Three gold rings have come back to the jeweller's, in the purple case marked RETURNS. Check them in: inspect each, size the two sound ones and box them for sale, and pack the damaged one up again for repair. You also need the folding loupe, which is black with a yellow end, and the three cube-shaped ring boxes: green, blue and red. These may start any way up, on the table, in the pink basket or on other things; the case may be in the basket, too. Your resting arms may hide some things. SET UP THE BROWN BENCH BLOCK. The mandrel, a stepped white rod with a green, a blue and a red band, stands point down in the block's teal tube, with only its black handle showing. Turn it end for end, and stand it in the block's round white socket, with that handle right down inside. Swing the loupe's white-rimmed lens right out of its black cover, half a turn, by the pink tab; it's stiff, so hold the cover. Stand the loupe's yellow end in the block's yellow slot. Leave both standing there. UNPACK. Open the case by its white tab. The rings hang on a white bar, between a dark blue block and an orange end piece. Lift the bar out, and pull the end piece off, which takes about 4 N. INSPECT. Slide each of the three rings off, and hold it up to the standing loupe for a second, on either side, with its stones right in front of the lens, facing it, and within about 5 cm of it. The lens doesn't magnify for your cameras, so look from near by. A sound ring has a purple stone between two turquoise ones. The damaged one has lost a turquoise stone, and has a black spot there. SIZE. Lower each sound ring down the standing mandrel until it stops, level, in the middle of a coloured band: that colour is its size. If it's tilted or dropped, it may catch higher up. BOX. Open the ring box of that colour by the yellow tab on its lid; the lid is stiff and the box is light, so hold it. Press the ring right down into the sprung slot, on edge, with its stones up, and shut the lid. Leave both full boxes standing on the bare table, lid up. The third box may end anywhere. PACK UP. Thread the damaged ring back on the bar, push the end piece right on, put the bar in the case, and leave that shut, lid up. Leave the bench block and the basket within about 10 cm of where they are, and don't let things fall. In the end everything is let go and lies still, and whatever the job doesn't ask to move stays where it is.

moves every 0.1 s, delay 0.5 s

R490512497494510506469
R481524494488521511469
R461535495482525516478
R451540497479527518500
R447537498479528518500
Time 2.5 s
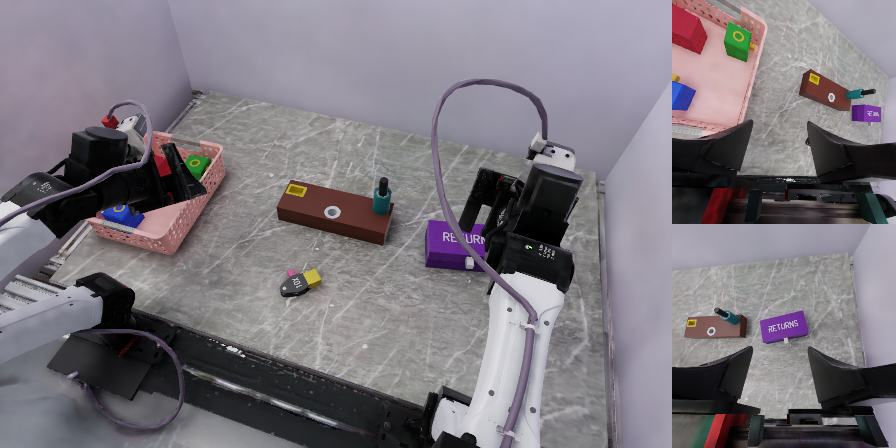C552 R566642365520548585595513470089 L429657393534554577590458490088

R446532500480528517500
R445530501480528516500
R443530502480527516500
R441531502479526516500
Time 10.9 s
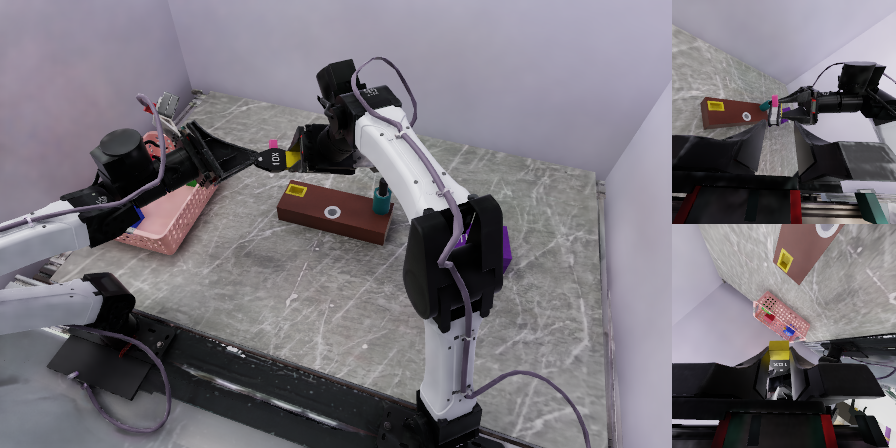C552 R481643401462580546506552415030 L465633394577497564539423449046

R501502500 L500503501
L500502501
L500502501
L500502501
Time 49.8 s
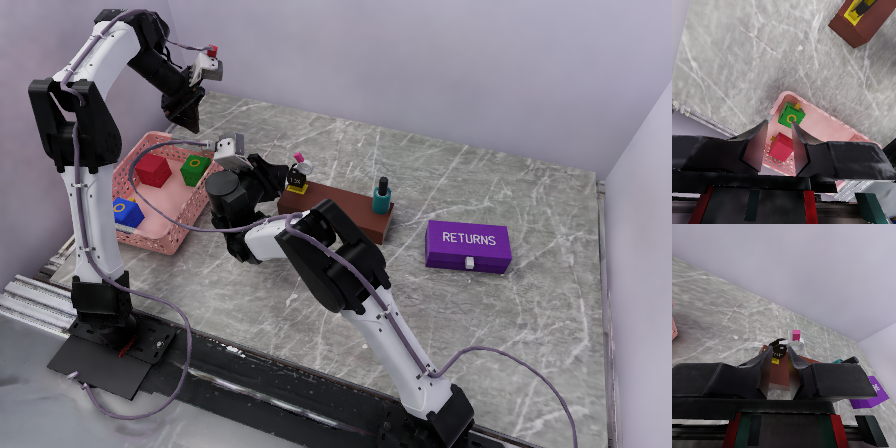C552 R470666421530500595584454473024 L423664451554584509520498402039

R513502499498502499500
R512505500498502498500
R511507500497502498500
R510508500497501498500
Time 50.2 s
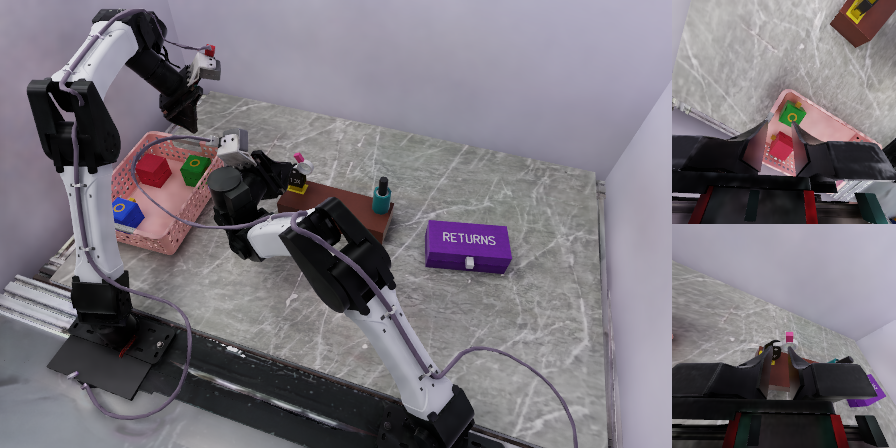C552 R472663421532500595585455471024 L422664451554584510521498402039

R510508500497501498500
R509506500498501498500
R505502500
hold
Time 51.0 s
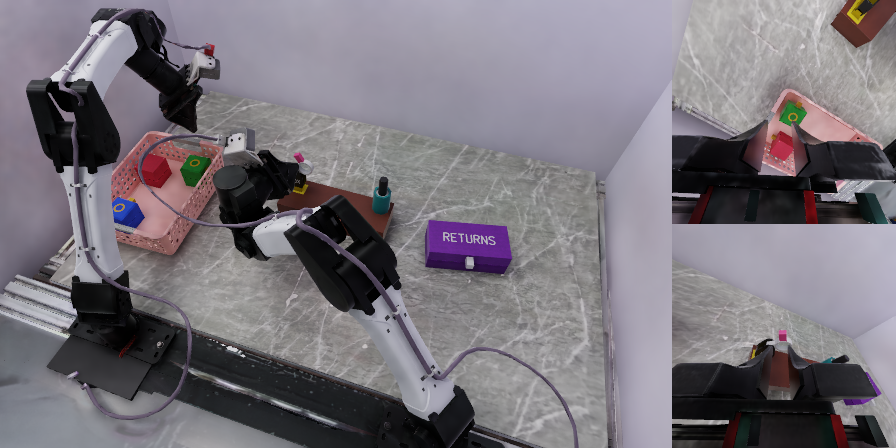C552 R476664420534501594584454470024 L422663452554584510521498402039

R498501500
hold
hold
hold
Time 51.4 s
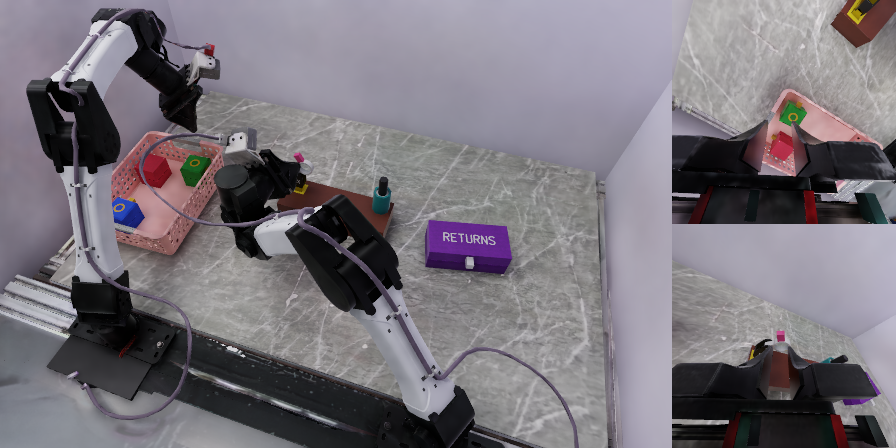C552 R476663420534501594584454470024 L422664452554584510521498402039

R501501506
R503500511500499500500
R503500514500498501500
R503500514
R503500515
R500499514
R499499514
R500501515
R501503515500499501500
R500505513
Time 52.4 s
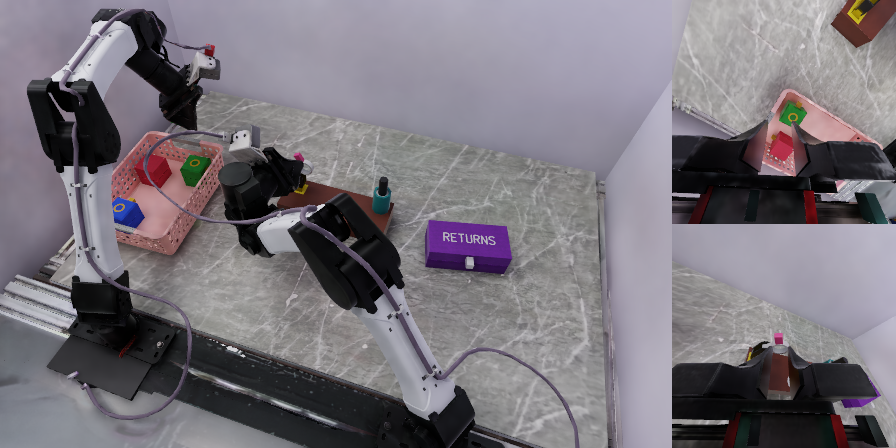C552 R478663422534501594584454470024 L422664452554584510521498402039

R498507510
R496510508
R496511507
R496511507
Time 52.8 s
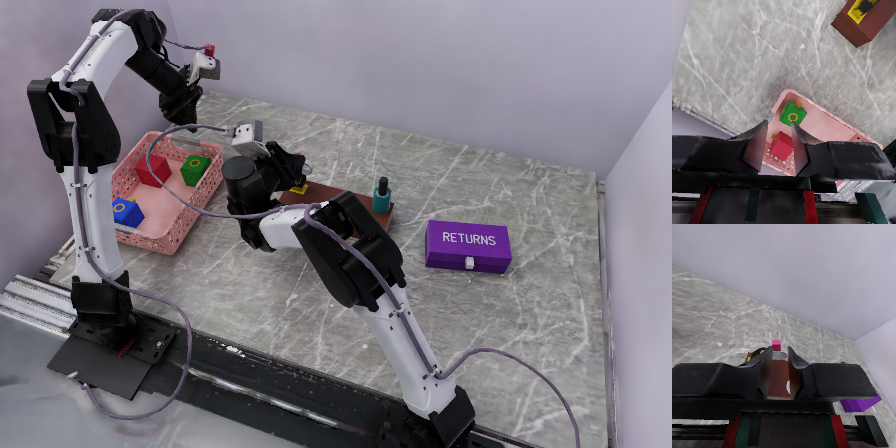C552 R479662424534501594584455470024 L422664452554584510521498402039

R497512506
R498514504
R500512502
R500506501
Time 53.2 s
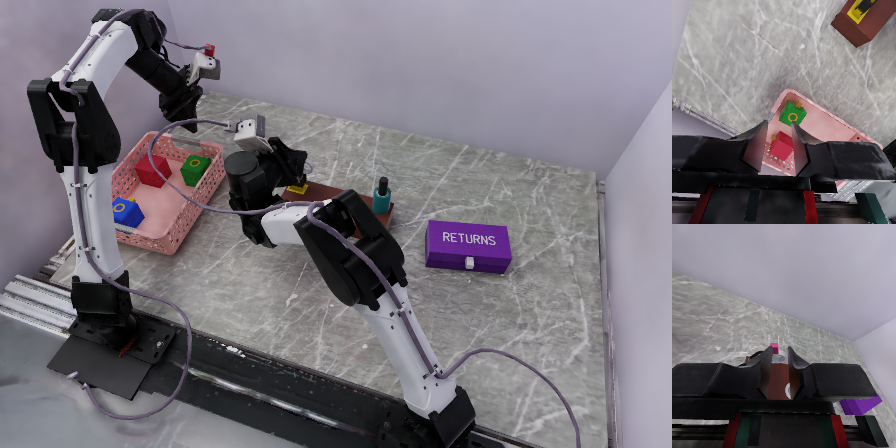C552 R480660426534500594584455470024 L422664451554584510521498402039

hold
R500496500
R500496500
R500496500
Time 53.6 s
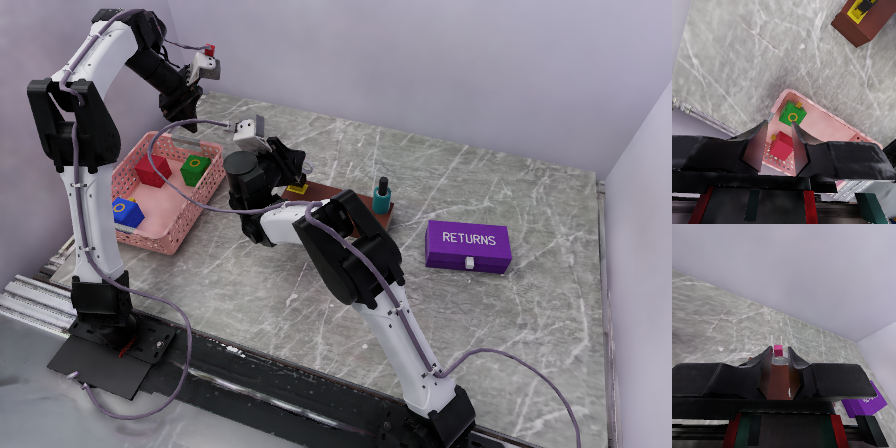C552 R479662427533501594585455471024 L422664451554584510521498402039

R501497500
R501497500
R500497499
R501497499
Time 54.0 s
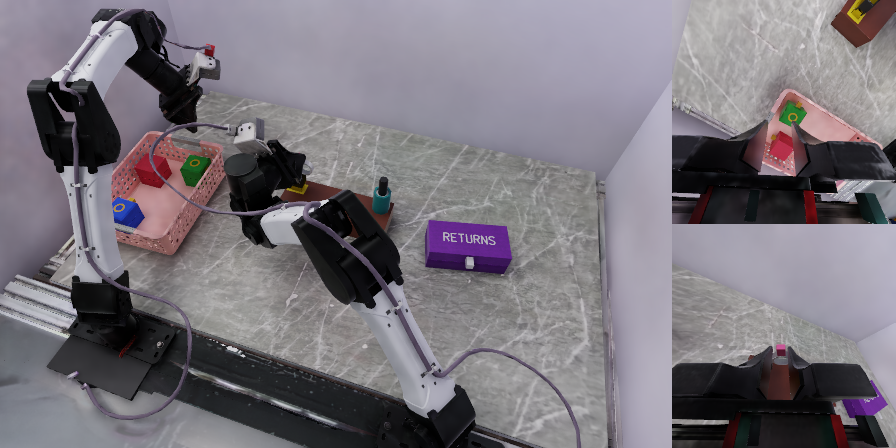C552 R479664427533501594584455471024 L422664451554584510521498402039

R501497499
R501498499
R501498499
R501498499
R500498499
R500498499
R500498500
hold
R500499500500500500476
R500498500500500500476
R500499500500500500486
R500499500500500500488
R500499500500500500488
R500499500500500500488
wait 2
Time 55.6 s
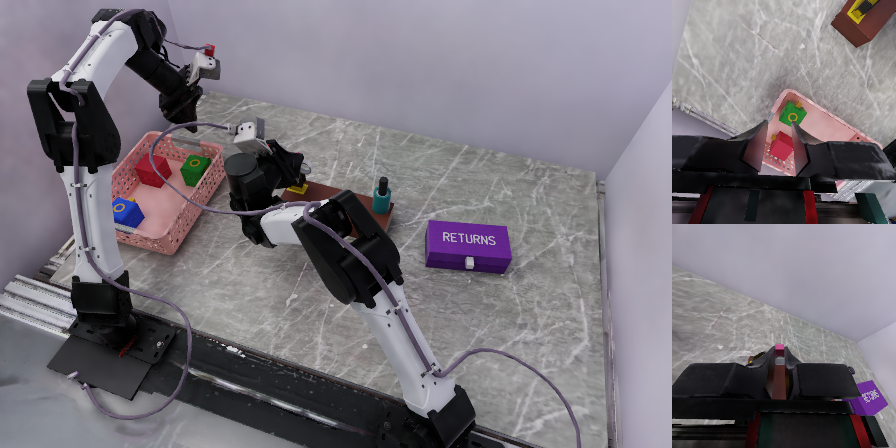C552 R479663427533501594584455471014 L422664451554584510521498402039

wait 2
R497499499496500490490
R493499499493499480490
R488500501492499479514
R485504503492499480512
R481510506494500486510
R478519506494500490500
R476526505494500492500
R476528504494500493500
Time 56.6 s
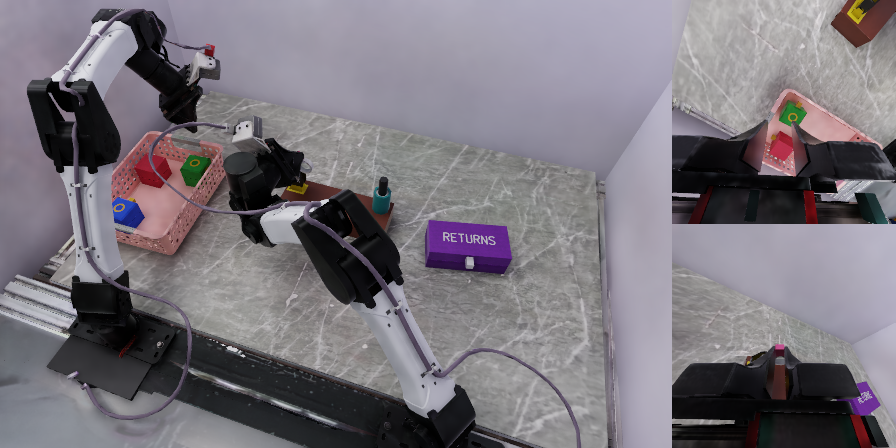C552 R479662428533501594582449472014 L422664451554584510521498402039

R478529503494501494500
R479529503495501495500
R486527501495501495500
R491526499495501494500
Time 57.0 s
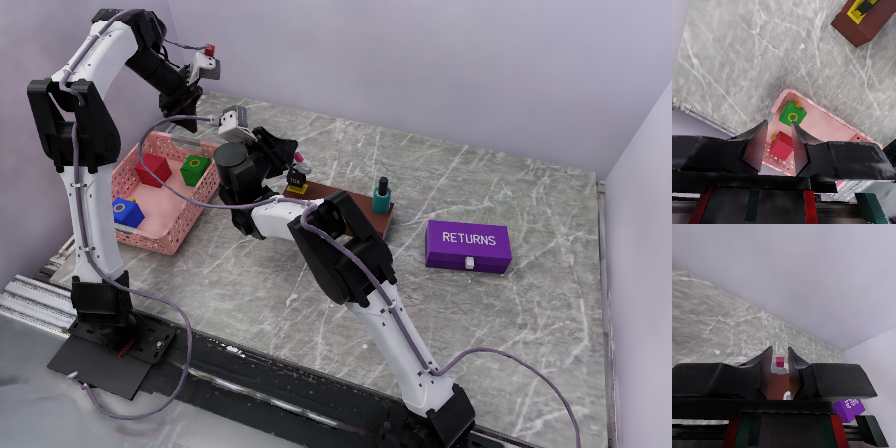C552 R474658430532498595578444473024 L422664451554584510521498402039

R496523497495501494500
R497520497496501495500
R497519497496501495500
R497519498496501495500
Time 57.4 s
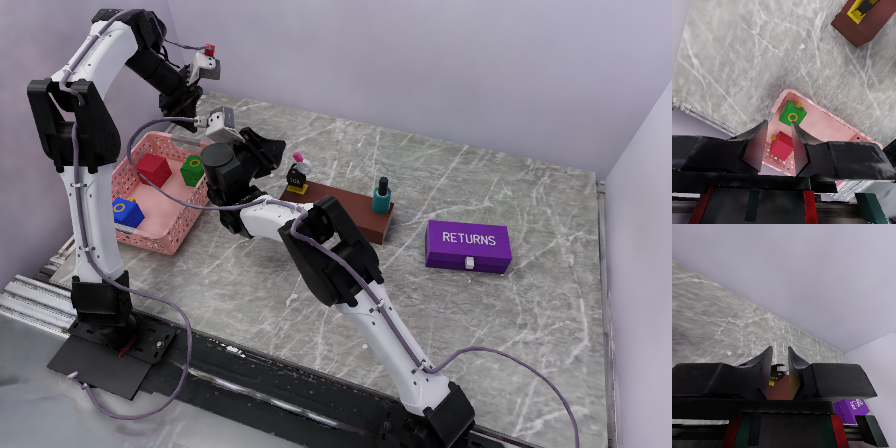C552 R467660433531499595578443474024 L422664451554584510521498402039

R497518498496501496500
R497513498497501497500
R499506498
hold
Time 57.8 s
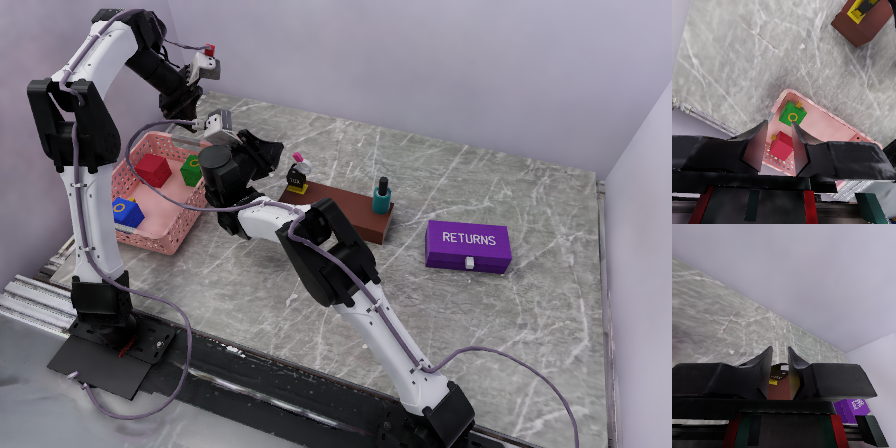C552 R467661433531499595577442474024 L422664451554584510521498402039

R501495501
R501495501
R501496501
R501498501
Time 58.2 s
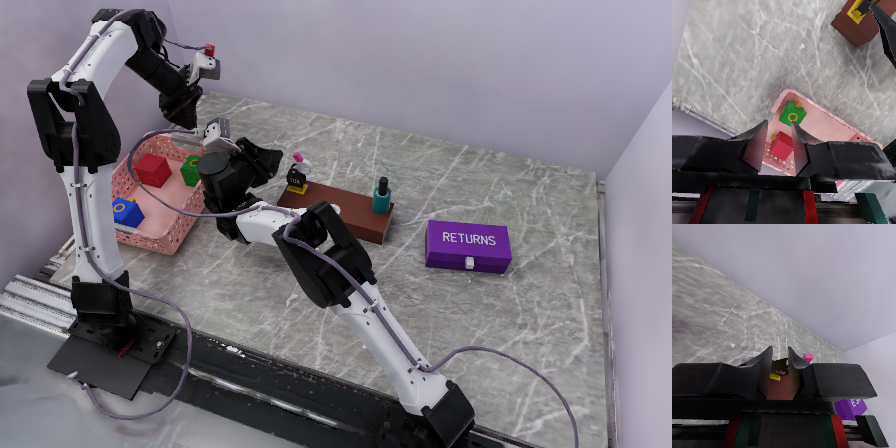C552 R466667432532502595575438476024 L422664451554584510521498402039

R501498501
R501498500
R501498500
hold
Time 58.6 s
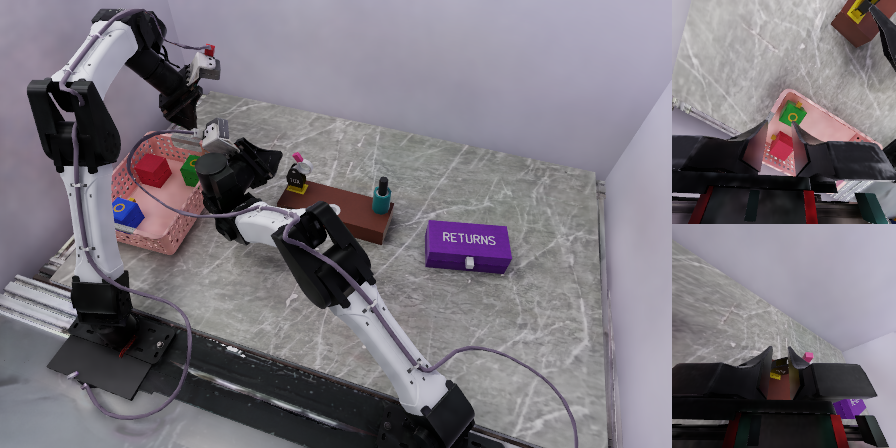C552 R466667432532501595574438476024 L422664451554584510521498402039

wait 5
R500494491503499502500
R499490482506499505500
R508485472510497507500
R514473464515494509500
R513461469517494510500
R516457476519493510500
R516461483519492509500
R518474483516491505500
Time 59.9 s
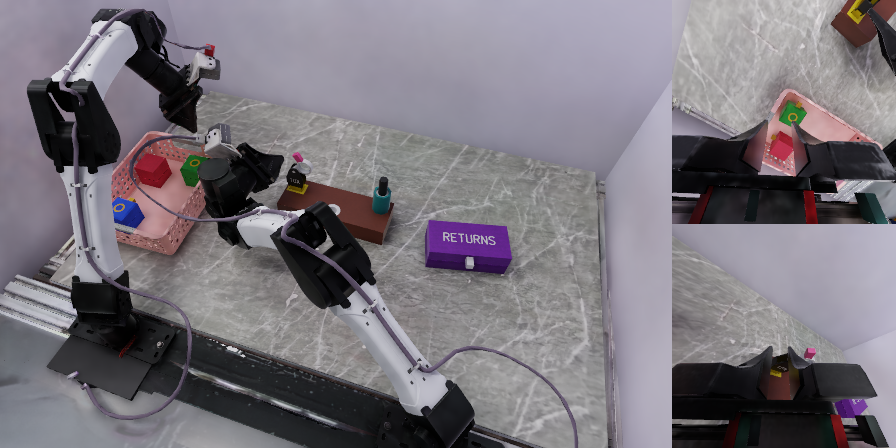C552 R466669431532501595574438476024 L422664451554584510521498402039

R514479486514492503500
R506480497512493503500
R502478506511494503500
R500480512509494502500
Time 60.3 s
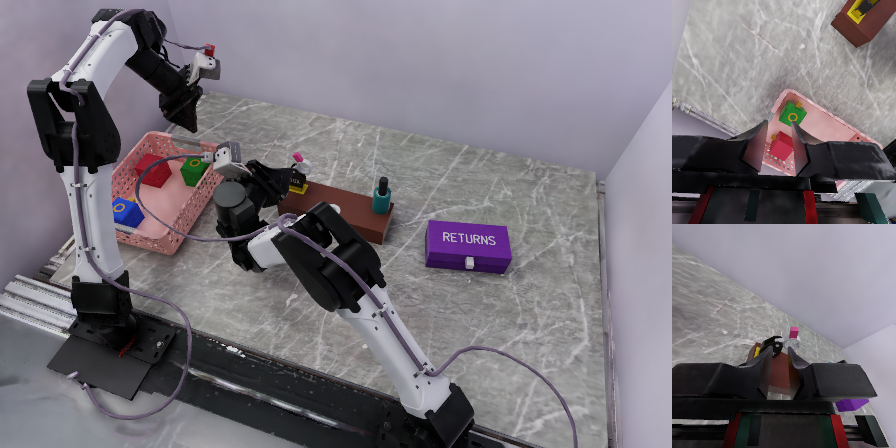C552 R472669421530495595576441473024 L422664451554584510521498402039

R499487513506495500500
R497491514505495499500
R495495513504495499500
R494499513504495498500
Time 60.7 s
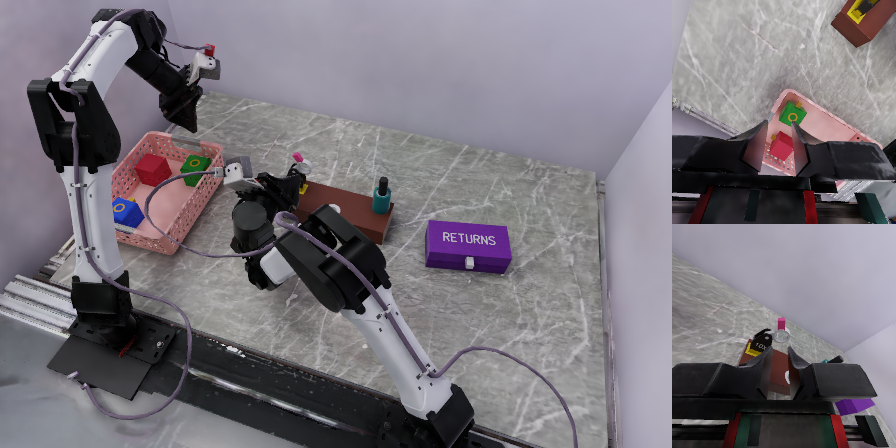C552 R476667416525486596579445472024 L422664451554584510521498402039

R495504512503495498500
R495507509502496497500
R495508507501496497500
R495506505501496498500
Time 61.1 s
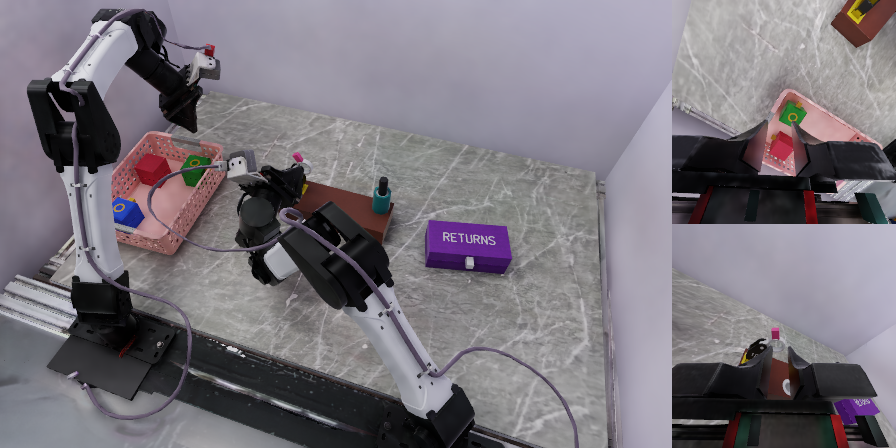C552 R477663418524482595580448470024 L422664451554584510521498402039

R495504505501496499500
R495504505501496499500
R495504505501497499500
R496504505501497499500
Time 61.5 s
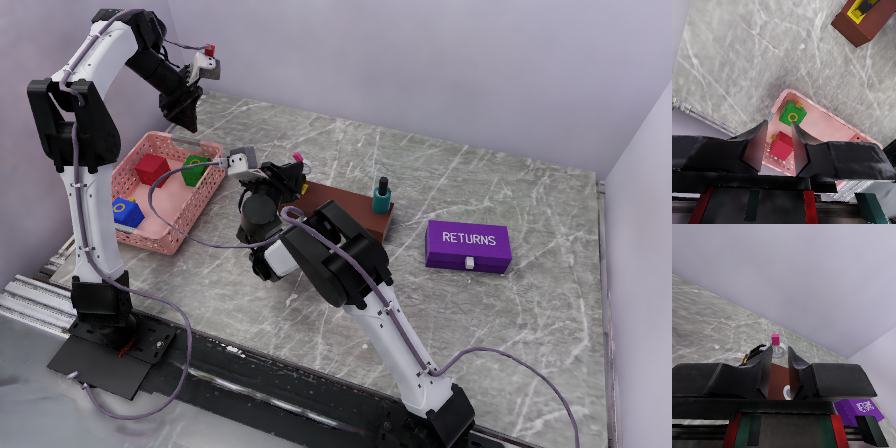C552 R477663420523480595580449470024 L422664451554584510521498402039

R498504503
R499502502
hold
hold
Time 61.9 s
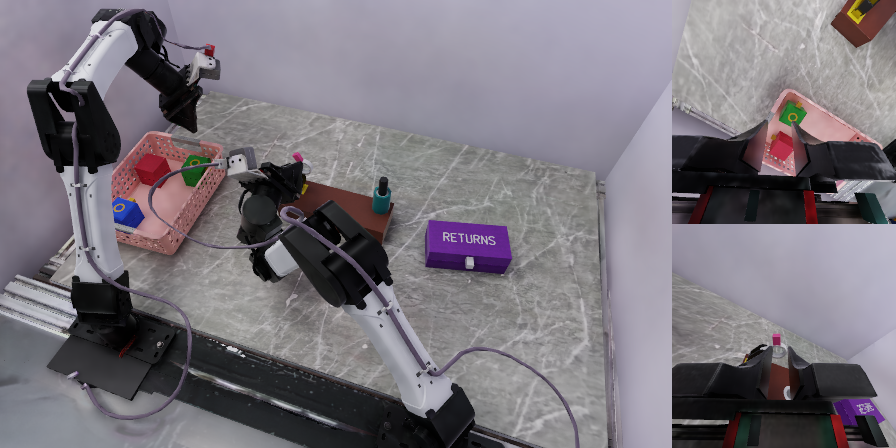C552 R477663420522479595580448471024 L422664451554584510521498402039

hold
hold
R502500504
R503499507500500501500
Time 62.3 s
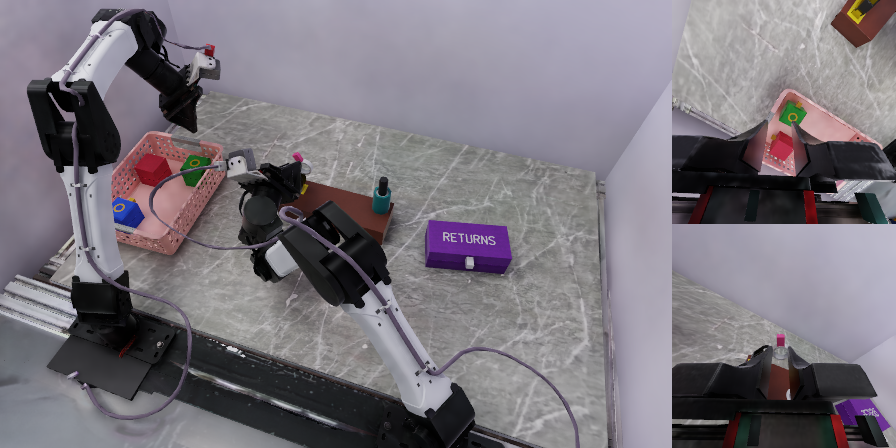C552 R476664422519479596580447472024 L422664451554584510521498402039

R503499510
R503501509
R501503509
R500504508
R499504509498499500500
R500503510
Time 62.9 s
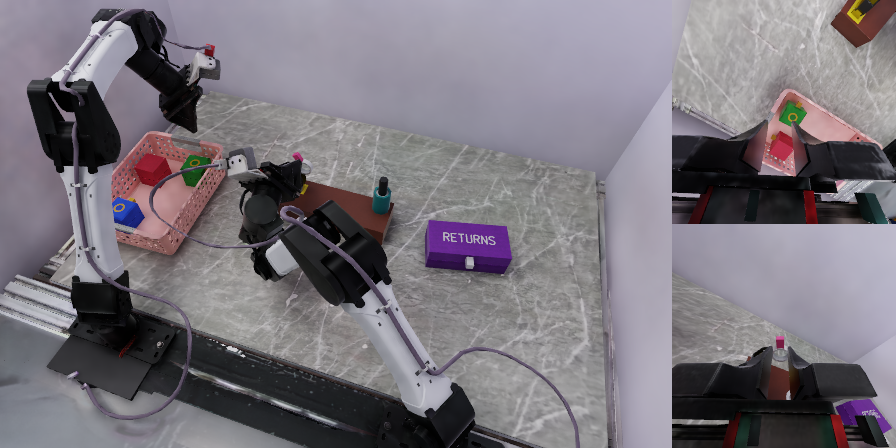C552 R476663422519478596581448472024 L422664451554584510521498402039

R500504508
R499506505
R499507502
R498507501
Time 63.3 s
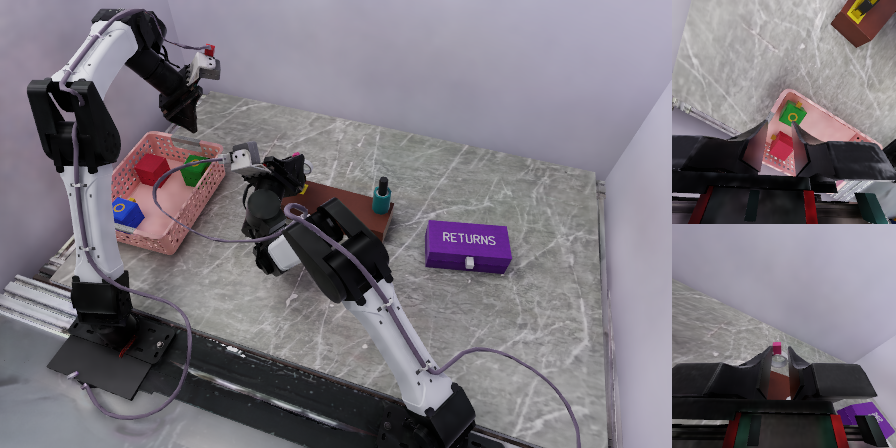C552 R478662425520477595581449471024 L422664451554584510521498402039

R498506501
R499504501
R499502500
hold
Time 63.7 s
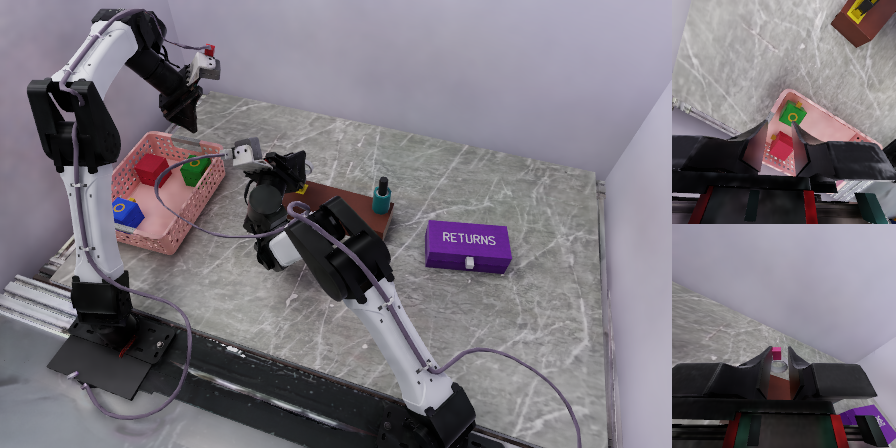C552 R478661427520477595581450471024 L422664451554584510521498402039

hold
hold
hold
hold
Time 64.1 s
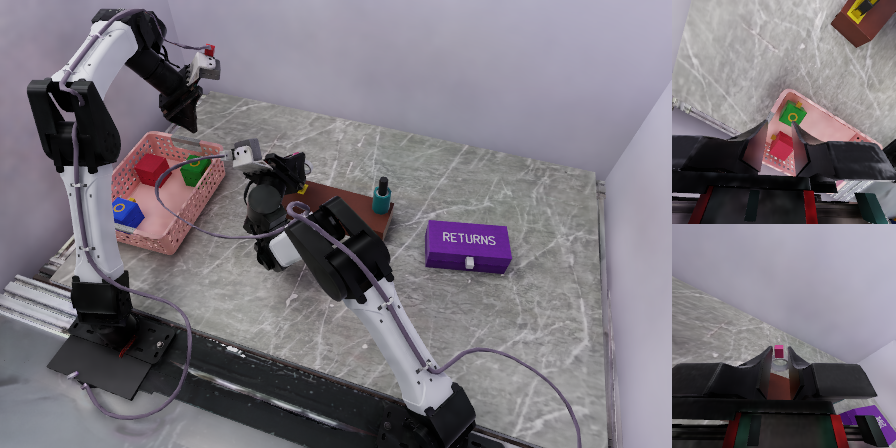C552 R478663427519479596581449472024 L422664451554584510521498402039

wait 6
R500499500500501500476
R500499500500501501476
R500498500500501501486
R501499500500501500488
R501499500500501500488
R501499500500501500488
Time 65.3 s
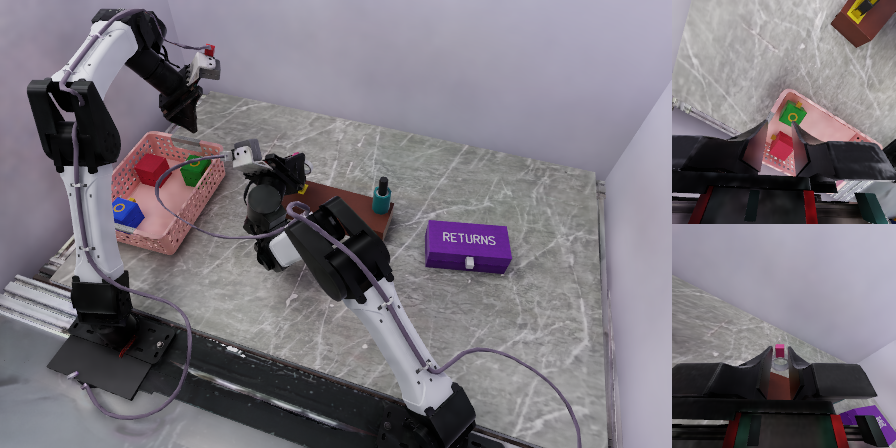C552 R478663427519479596581448472024 L422664451554584510521498402039

hold
hold
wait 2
R495503501495500488490
R489506502491500477490
